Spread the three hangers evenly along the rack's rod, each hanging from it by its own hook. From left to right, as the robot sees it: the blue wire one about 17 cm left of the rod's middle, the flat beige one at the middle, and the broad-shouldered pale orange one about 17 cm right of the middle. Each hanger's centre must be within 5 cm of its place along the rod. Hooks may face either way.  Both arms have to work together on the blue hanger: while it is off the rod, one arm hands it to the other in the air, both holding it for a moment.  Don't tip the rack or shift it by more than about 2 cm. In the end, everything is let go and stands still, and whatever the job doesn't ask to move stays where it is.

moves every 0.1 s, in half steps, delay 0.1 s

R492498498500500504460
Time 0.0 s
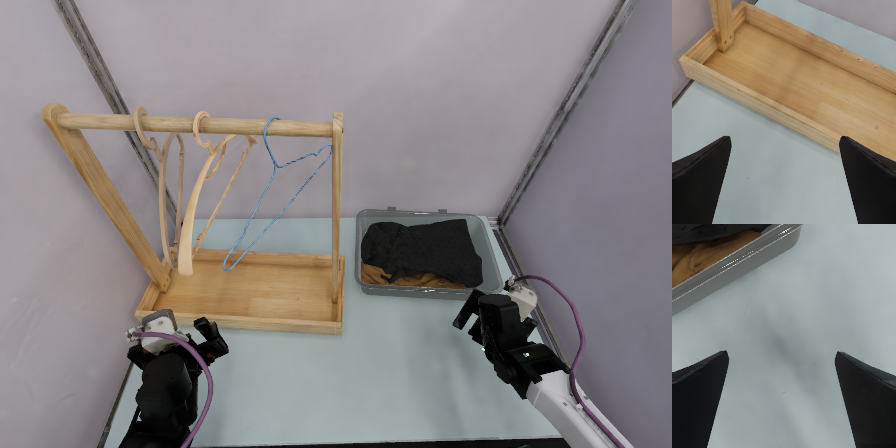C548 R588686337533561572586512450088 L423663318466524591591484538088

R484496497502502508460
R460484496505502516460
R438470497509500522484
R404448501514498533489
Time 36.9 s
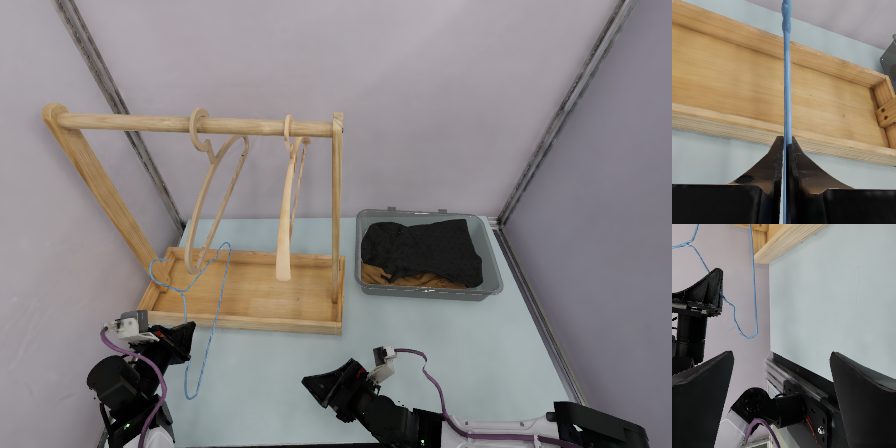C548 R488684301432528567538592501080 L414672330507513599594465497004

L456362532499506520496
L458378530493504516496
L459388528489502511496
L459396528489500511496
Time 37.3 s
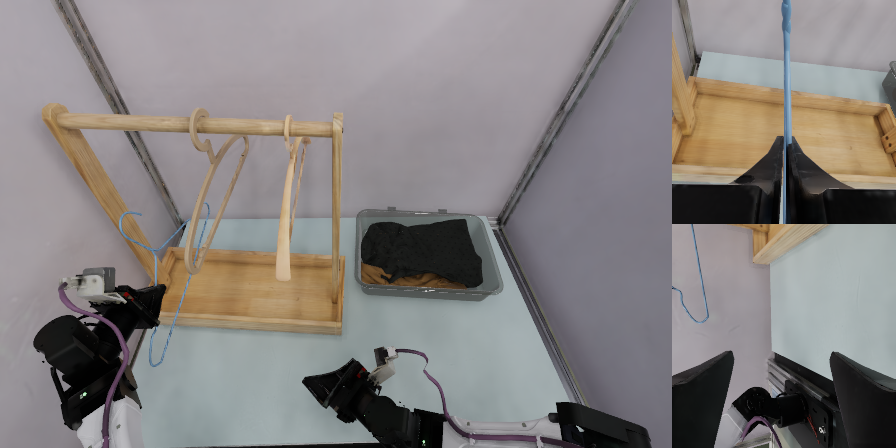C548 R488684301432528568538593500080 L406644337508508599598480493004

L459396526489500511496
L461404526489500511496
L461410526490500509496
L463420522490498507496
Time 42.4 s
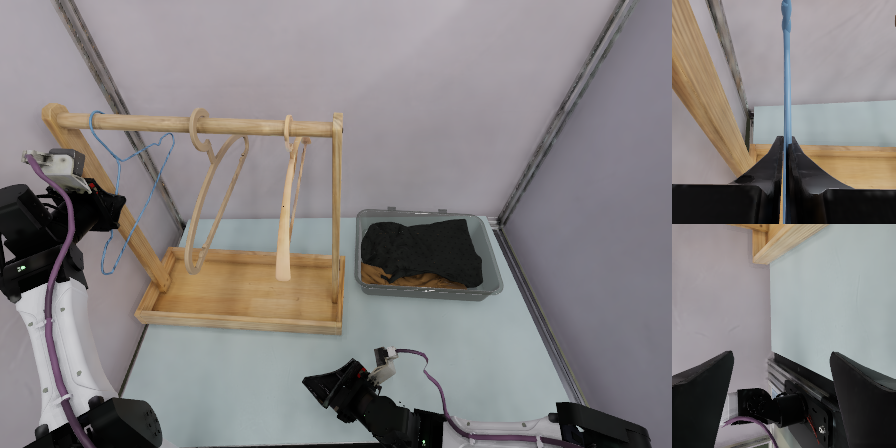C548 R488684300432528568538593500080 L388613368503512599600500497004

L528490493
L528490493
L528490493
L524490493
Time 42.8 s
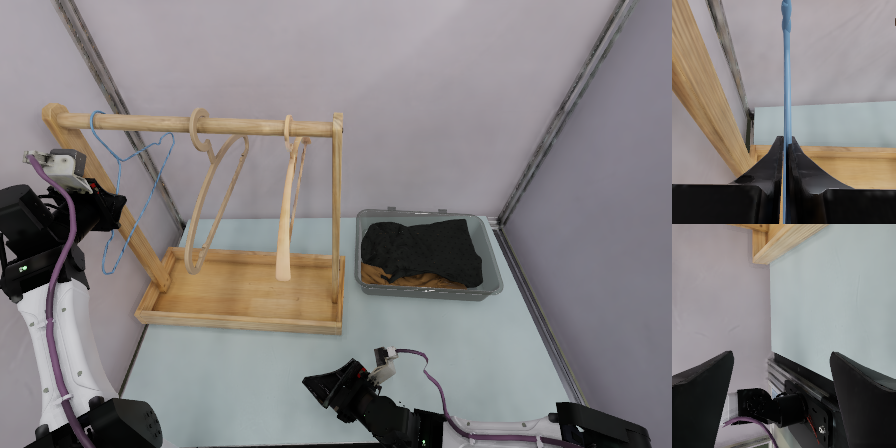C548 R488684300432528568538593500080 L388613368503512599600500497004

L516490493
L508494492
L502500496
L500506500
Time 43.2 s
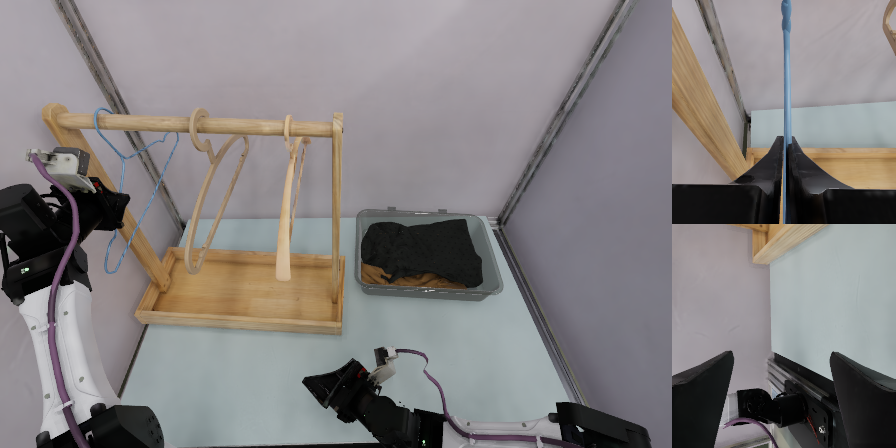C548 R488684300432528568538593500080 L391611367504510599600501496004

L498508502
L498508502
L498506502
L498504502
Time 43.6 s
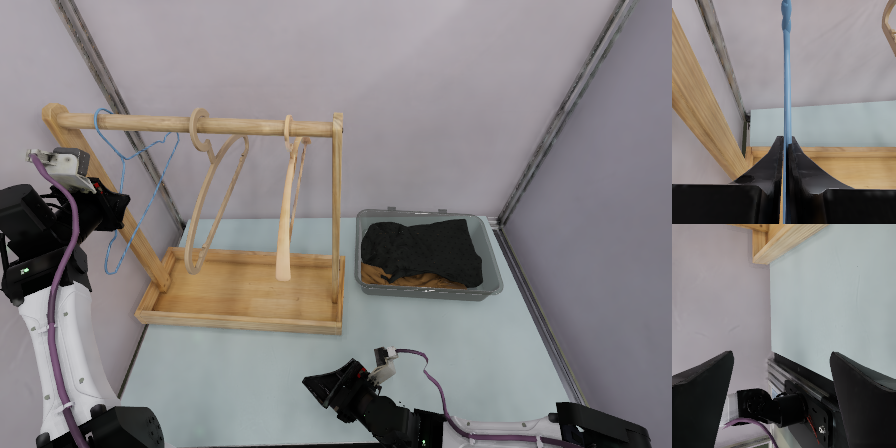C548 R488684300432528568538593500080 L391611367504511599600501496004

L498504502
L498504504
L498504504
L498502504
L498504502
L498502502
L498502502
L498502502
L498504502
L498502502
L498502502498500500536
L498502502498500500536
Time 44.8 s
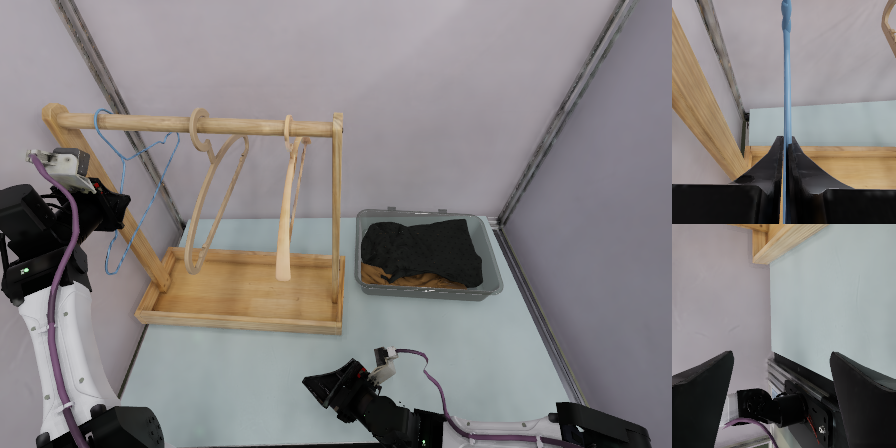C548 R488684300432528568538593500080 L391612367504511599600500496006

L500500502500500500531
hold
L502494498
L502494498
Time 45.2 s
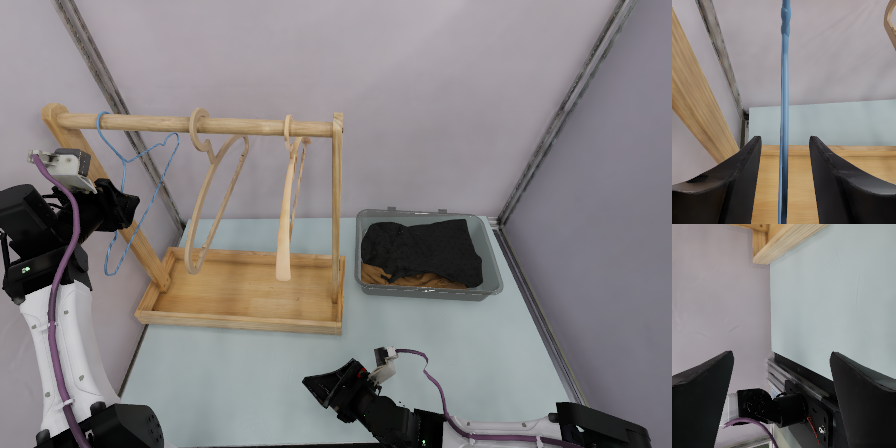C548 R488684300432528568538593500080 L391613367504512599600500496039

L502494498
L503494488500502500540
L505494478500502500540
L506490452498504500528
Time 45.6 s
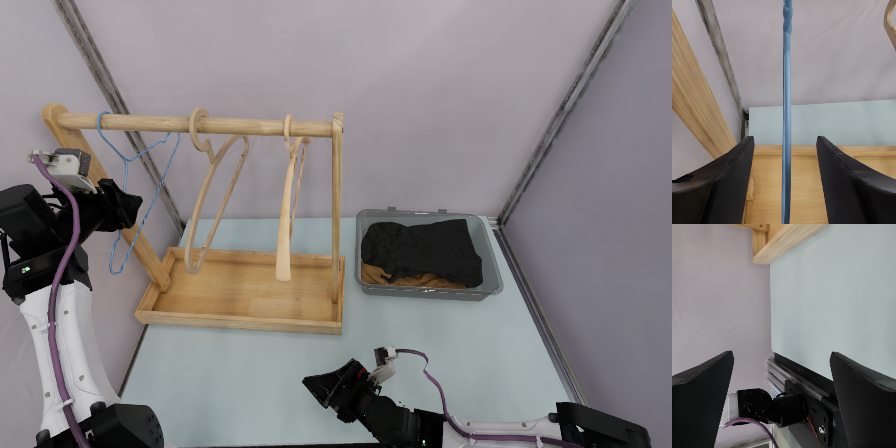C548 R488684300432528568538593500080 L391613367505512599600499495064

L510484428498506500500
L507474392
L507470370
L508474376
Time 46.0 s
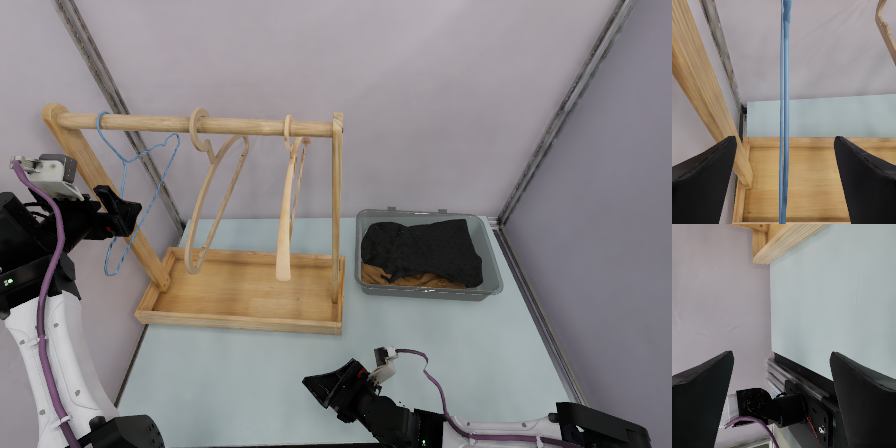C548 R488684300432528568538593500080 L390610358505512599600498495079

L508482390500504502500
L504498426
L500510452496502498500
L501518476494502498500
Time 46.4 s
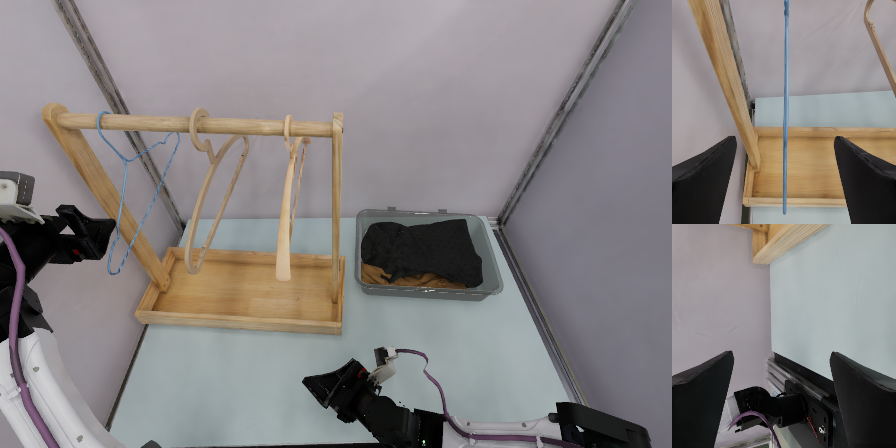C548 R488684300432528568538593500080 L390603342504509600600501496079

L503518486
L502516490
L502512490
L501512490
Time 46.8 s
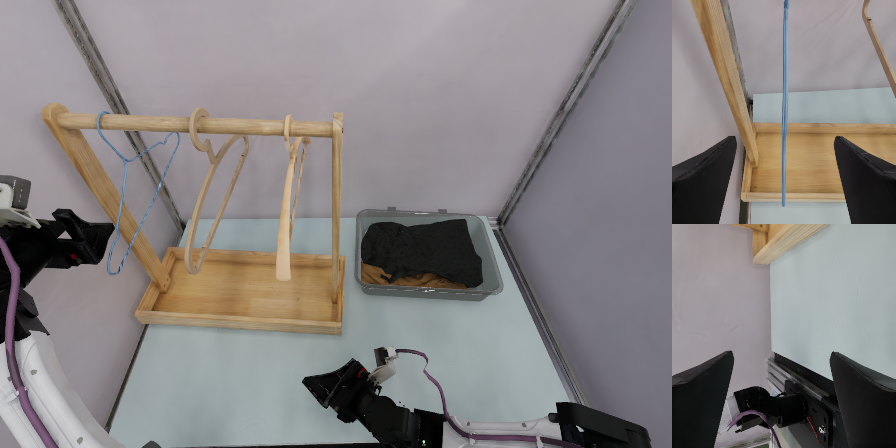C548 R488684300432528568538593500080 L390604341504510599600499496079

L500510492
L502506494
L502502498
hold
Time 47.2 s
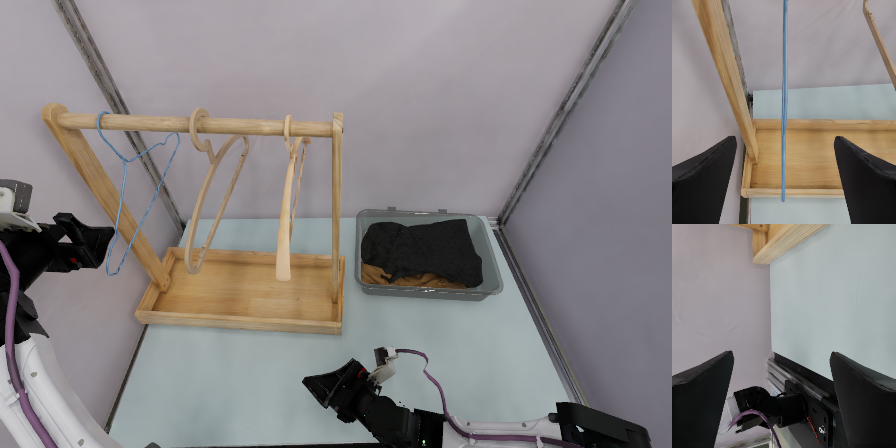C548 R488684300432528568538593500080 L390605340504512599600500496079

hold
hold
hold
hold
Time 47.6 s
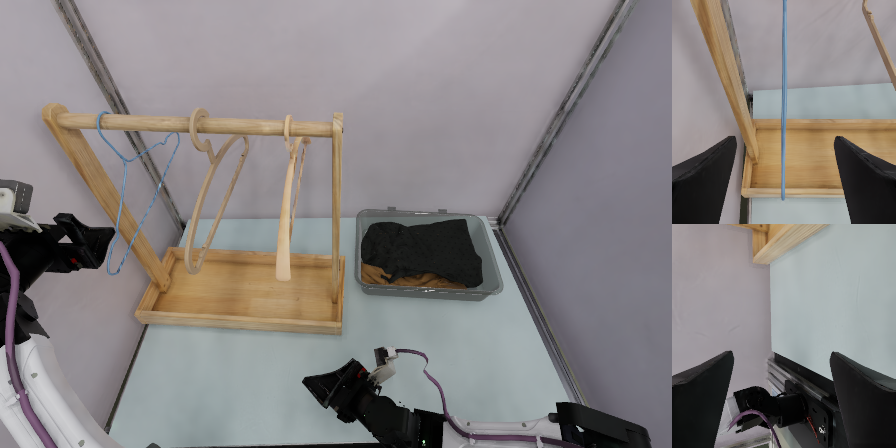C548 R488684300432528568538593500080 L390605339505512599600500495079

hold
hold
hold
hold
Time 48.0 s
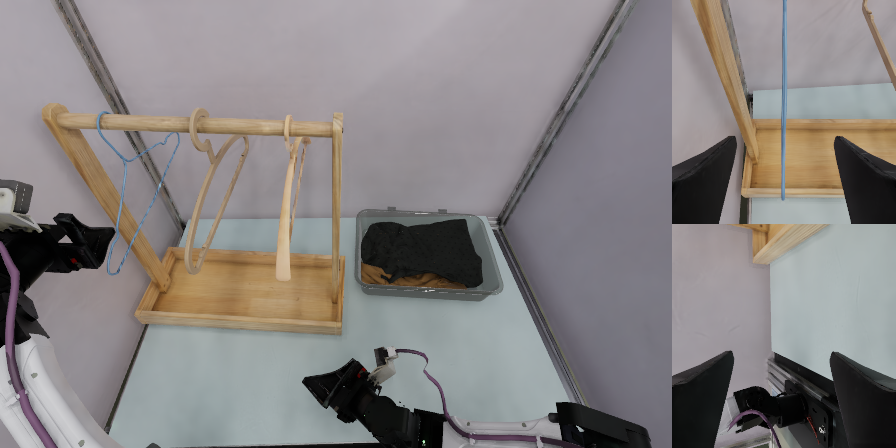C548 R488684300432528568538593500080 L390605339505512599600500495079

hold
hold
hold
hold
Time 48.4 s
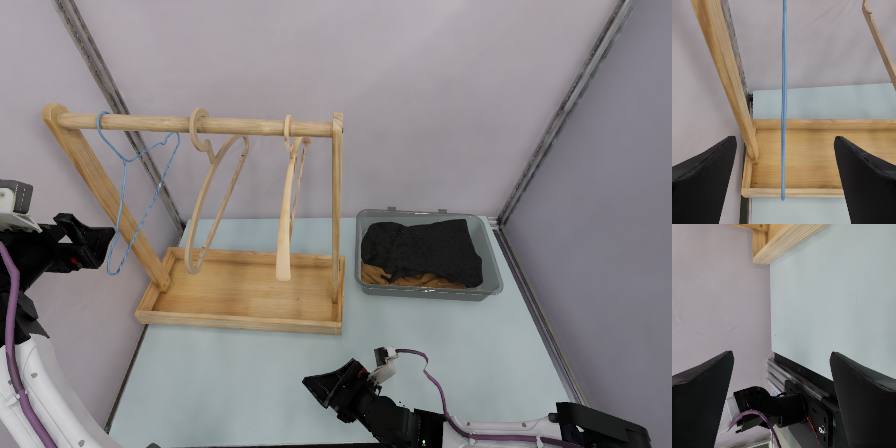C548 R488684300432528568538593500080 L390605339505512599600500495079

done
